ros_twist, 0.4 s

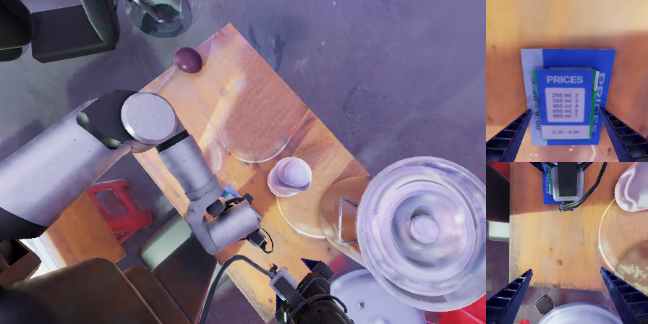R 257 -175 181, -3 26 -96, 100 10 0, 96. L 235 31 22, 1 -5 -100, -99 -12 0, 95. Camera 306 74 761, 9 9 -99, 75 -66 1

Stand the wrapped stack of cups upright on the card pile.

right_twist: {linear: {x: 0.000, y: 0.000, z: 0.000}, angular: {x: 0.00, y: 0.00, z: 0.00}}
right_gripper: {position: 0.096}
left_twist: {linear: {x: 0.020, y: 0.034, z: 0.122}, angular: {x: 0.00, y: 0.00, z: 0.00}}
left_gripper: {position: 0.096}
